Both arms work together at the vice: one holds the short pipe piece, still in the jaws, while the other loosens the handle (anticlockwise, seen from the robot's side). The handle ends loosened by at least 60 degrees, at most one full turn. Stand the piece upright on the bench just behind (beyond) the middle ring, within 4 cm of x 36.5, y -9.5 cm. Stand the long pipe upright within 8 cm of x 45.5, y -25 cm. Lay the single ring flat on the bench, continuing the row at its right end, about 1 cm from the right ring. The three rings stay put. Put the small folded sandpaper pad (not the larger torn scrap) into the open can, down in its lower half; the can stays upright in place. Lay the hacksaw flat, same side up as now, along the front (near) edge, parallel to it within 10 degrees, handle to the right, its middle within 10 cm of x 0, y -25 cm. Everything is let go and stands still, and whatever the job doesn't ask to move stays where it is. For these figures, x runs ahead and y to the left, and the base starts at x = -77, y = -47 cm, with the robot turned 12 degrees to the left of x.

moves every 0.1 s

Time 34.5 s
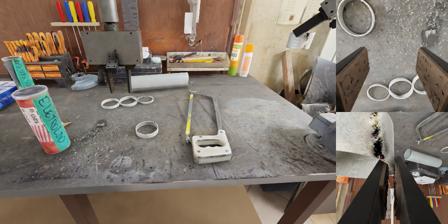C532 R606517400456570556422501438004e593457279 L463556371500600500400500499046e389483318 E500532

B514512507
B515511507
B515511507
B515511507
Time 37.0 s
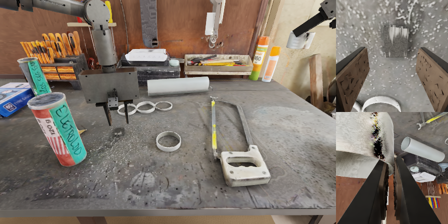C531 R611516395457570556421501438004e597455275 L464580357500600500402500479046e386484316 E500532

L497514491e496502501
L499502498
hold
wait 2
L501506502
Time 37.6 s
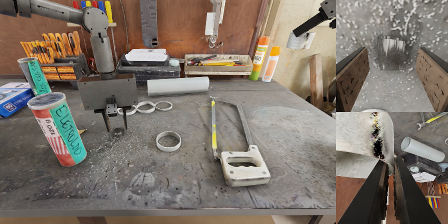C531 R611516395457570556421501438004e597455275 L464583355500600499403500477046e385485316 E500532

L501512503
L500513503
L500509502
L500506500
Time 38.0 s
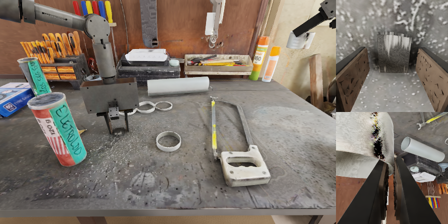C531 R611516395457570556421501438004e597455275 L464586357501600500403501477046e385486317 E500532

L500506500
L500506500
L500504500
L500502500500500501475
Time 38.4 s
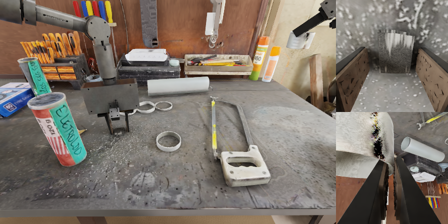C531 R611516396457570556421501438004e597455275 L464587357501600500403501476039e386486317 E500532

L500502500500500501475
L499503500500500500491
L499500500500500500493
L500501500500500500493
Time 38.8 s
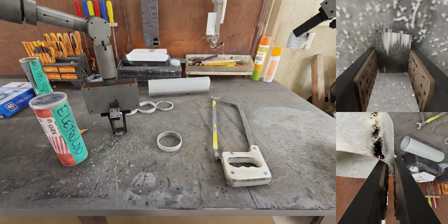C531 R611516395457570556421501438004e597455275 L464587357501600500403501477029e386486318 E500532

L500502499500500500493
L499495499
L499489500
L500487500
L501491500
L501491500
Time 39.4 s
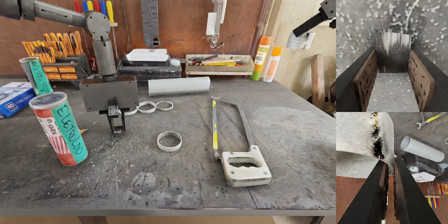C531 R611516395457570556421501438004e597455275 L464585356500600500403500477029e386485317 E500532

L500488500
L500486500
L500491500
L500497500
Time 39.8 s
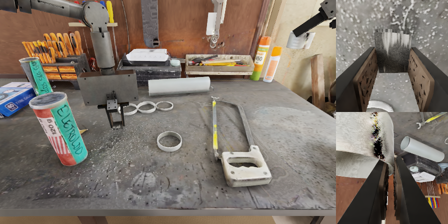C531 R611516395457570556421501438004e597455275 L464580356500600500403500477029e385484316 E500532

hold
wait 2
L498499504e500500500
L492496515e499500499
L483492528501499500490e497499498
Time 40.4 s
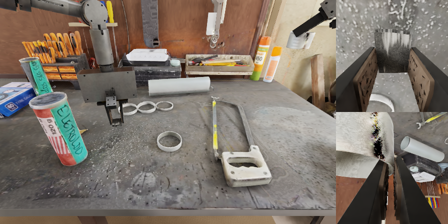C531 R611516395457570556421501438004e597455275 L462578361500600500403500477029e385484315 E500532

L473487540502498500490e495499497
L463482549502497500504e494498497
L452478554502497499500e493498496
L441475558503498499490e492498496
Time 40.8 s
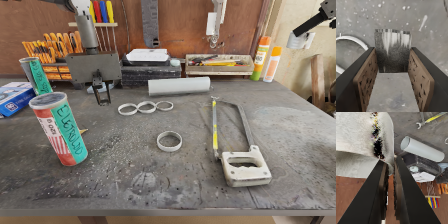C531 R611516395457570556421501438004e597455275 L447571380500600503403501475029e383483314 E500532

L432471558504498500490e492499497
L425467553504498500504e492499497
L419464547505498500500e491499496
L416464539506498501490e491499496
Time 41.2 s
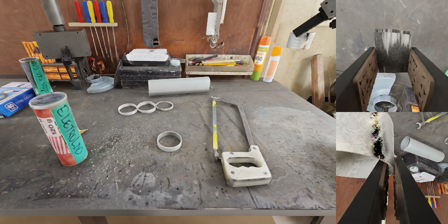C531 R611516395457570556421501438004e597455275 L415558403500600509403503474029e379483313 E500532

L416463530506499502490e491500497
L420464522505500502504e491501497
L427466515505500502500e492501498
L435471508505500503490e492500497
